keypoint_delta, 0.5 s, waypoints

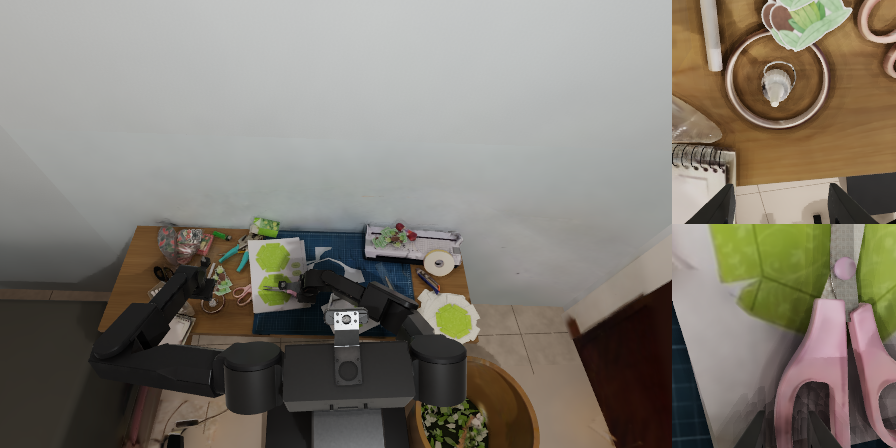R -98 1328 592, -26 96 11, 3 -10 99, 21. L -436 1237 544, 0 100 1, 99 0 -13, 45. Camera 1354, 2 82 57, 100 -2 0

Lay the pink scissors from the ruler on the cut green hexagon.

R511461504500500496502499504 L500500500504500499496500501
